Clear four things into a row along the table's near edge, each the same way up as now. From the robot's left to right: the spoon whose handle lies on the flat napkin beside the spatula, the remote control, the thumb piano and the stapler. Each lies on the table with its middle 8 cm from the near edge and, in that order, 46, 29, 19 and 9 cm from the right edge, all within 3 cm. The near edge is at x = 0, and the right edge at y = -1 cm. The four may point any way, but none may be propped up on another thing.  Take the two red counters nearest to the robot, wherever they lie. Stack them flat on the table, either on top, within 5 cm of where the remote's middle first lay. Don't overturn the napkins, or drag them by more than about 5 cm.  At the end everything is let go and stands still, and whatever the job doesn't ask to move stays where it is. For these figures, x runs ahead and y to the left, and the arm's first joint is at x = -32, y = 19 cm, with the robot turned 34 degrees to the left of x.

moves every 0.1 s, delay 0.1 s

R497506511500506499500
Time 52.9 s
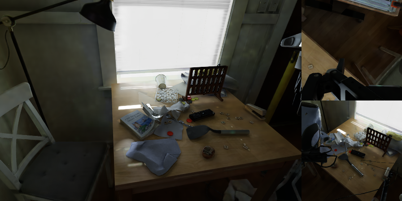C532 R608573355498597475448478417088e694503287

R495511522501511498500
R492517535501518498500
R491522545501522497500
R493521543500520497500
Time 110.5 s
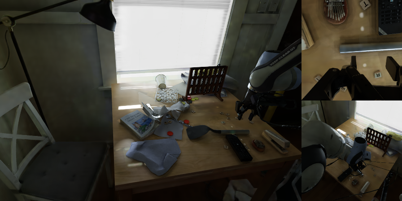C532 R623637432498600503400498502053e645497343

R466506516496509498500
R464507517496509497500
R462507518497510497500
R457506520497511498500
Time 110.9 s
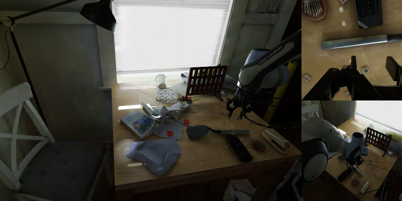C532 R612637436498600502400498508053e640499346

R465506516497509498500
R464507517496509498500
R462507518496509498500
R456507520497510498500
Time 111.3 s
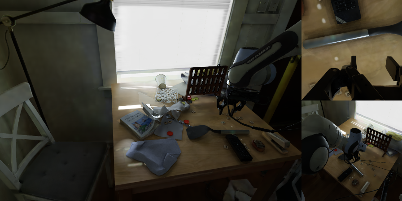C532 R601637440498600502401497515053e635502349

R465507516497508497500
R463508516497509497500
R461508517497510497500
R456507520497511498500
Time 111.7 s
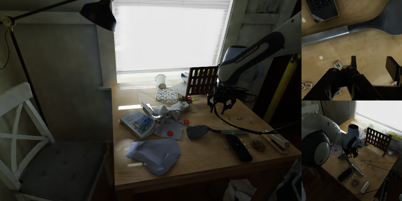C532 R591637445498600502402497521053e630506352

R464507517497509498500
R463509517497508498500
R461511518497509497500
R456511520497510497500
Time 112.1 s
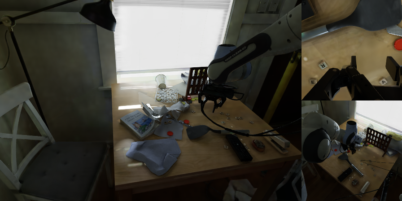C532 R580637449497600502404497528053e625510355

R464511516497508497500
R465517515497509498500
R469521514497510498500
R471523514497510498500
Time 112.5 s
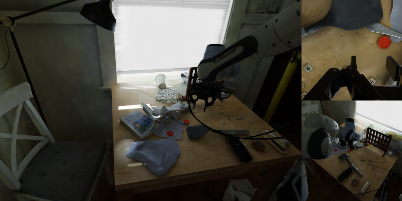C532 R570639453497600502406497534053e619516359

R473522512497509497500
R477519510497508497500
R482519507497508497500
R487518505498507498500
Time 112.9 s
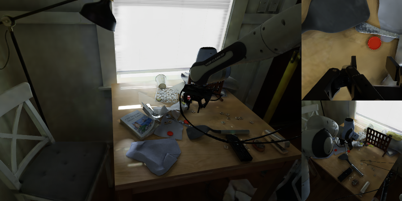C532 R563643456498600502408497540053e615522362

R491517503498506498500
R493516502498506498500
R493515502498506498500
R492515502498506498500
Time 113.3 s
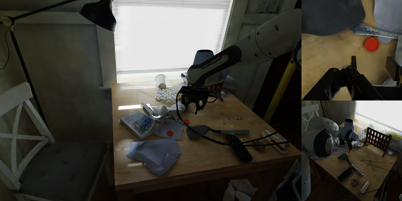C532 R562647456498600501410498543053e613525363

R492515502498505498500
R493513502498505498500
R494510501498504498500
R495508500499503498500
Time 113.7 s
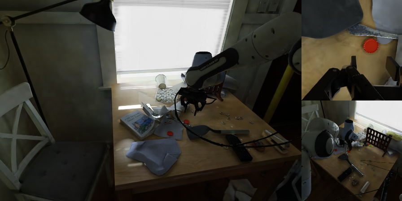C532 R561649457498600501411498546053e612527364

R496506500499503499500
R496506500499503499500
R496506500499503499500
R496505500499502498500
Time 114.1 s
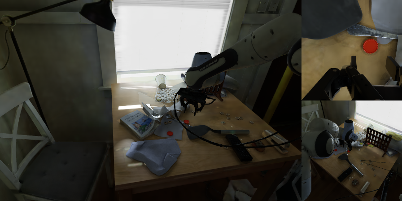C532 R560650457498600501412498547053e612528364

R497504499
R499502500
hold
R503499501
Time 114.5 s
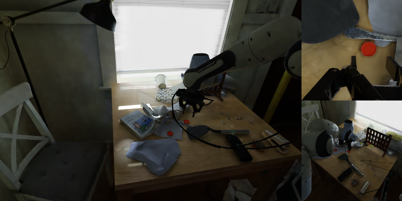C532 R559651457499600500412499548053e611529365

R503498501
R504498501
R503499501
R503499500
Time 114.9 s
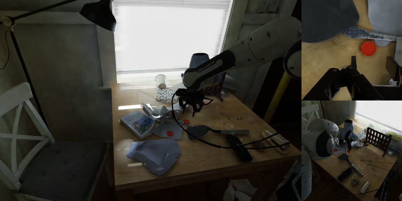C532 R559651457500600500412500548053e610530365

hold
hold
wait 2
R499503500500507500494
R497506501500514500494
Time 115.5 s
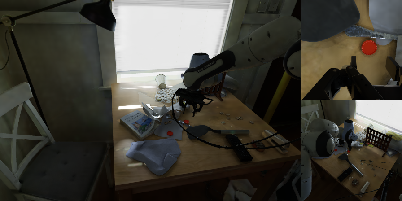C532 R559651457500600500413500549052e610530365

R496510501500520500500
R494514502500522500500
R492521503500517501500
R490527504500511502500
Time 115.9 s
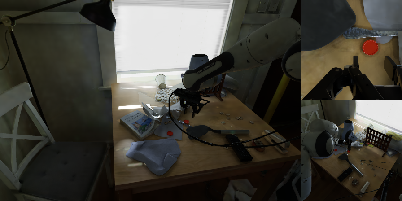C532 R560653457502600500422501562047e609531365

R492530502500506502500
R494532501500504503500
R494524503501503503500
R492515504502502503500
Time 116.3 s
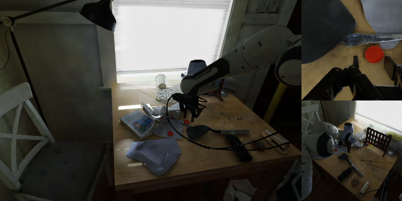C532 R560660456503600498425503566047e608535366

R491507505502502504500
R490503505502502504500
R491503505502502504500
R491504505502502504500
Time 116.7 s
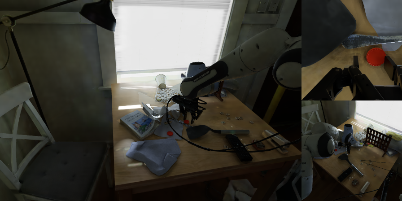C532 R560662456503600498426503567047e607536367

R493504504501501503500
R495503502
R497502501
hold
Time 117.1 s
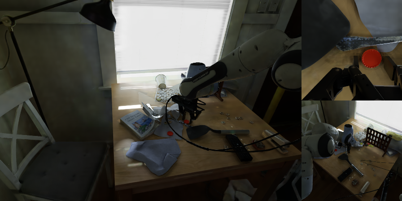C532 R558663457500600499427501568047e607537367

R499499500500499501460
R500499499500499500460
R500499499500499500460
R501499499500499500465
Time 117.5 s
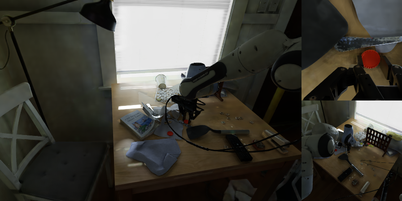C532 R558663457500600500427500568033e606537367

R501500499500499500470
R501500499500500500470
R501500499500500500470
hold
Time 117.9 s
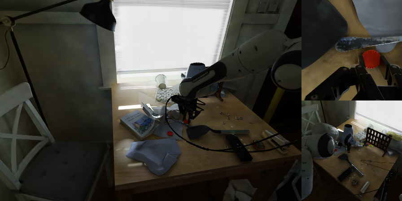C532 R558663457500600500427500568030e607537367

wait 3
R502492499
R501485499
R501475499
R502466498
R504470497
R506478494
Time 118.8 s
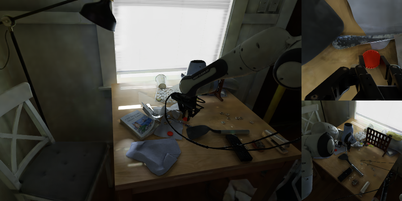C532 R556659459498600501427497568030e607536366

R509487492497500497490
R509493492497500497490
R509495493498500497490
R509494494498499497490
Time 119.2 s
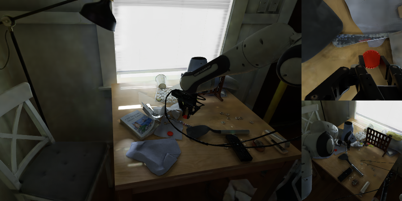C532 R556656458497600501427497568030e608533366

R507494495498499497490
R505494496
R503496498
R502498500
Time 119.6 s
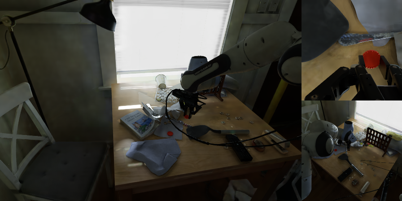C532 R558655457499600499426500568030e608533365

R501501500
hold
hold
hold
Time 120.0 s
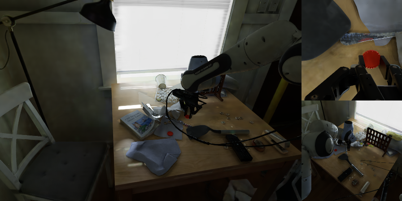C532 R558654457500600499426501567030e608532365

R499501502
R499501502
R499501502
R499501502
R499501502
R503499504501493500490
R506498506501485500490
R517498511501477501490
R527497516500474502490
R536497521500474502490
